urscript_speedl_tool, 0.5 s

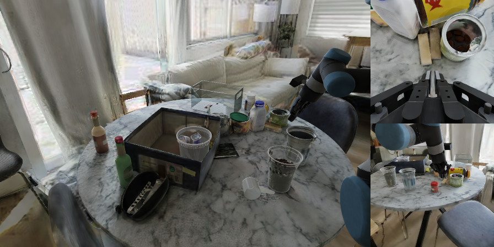R 449 435 881, -25 93 27, 74 0 68, 7. Camera 520, -1 46 89, 100 3 0

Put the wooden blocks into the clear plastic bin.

speedl(in_tool([0.052, -0.029, 0.079, 0.12, 0.09, -0.25]), a=5)
rq_move(234)
